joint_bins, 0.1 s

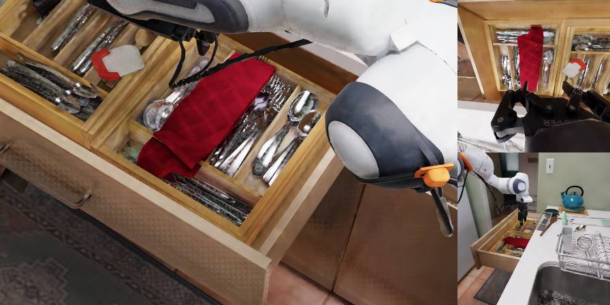R joints 13 36 -4 -79 -2 112 72, 694 110 -6, -8 -7 -99, 87 47 -10, 89. Camera -60 448 1027, 45 -25 -86, -49 -87 0

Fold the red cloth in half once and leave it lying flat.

done
